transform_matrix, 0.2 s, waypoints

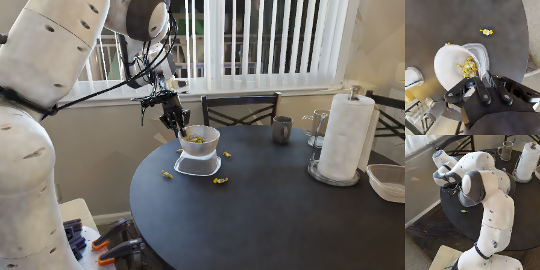R 528 372 120, 15 -28 -95, -48 82 -32, 27. Camera 46 -503 541, 51 76 -39, 83 -56 0
matrix: -0.863 -0.481 0.154 0.528 -0.505 0.817 -0.278 0.372 0.008 -0.318 -0.948 0.120; gripper: 0.027

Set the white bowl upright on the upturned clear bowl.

matrix: -0.865 -0.476 0.161 0.527 -0.503 0.817 -0.284 0.372 0.004 -0.326 -0.945 0.137; gripper: 0.040
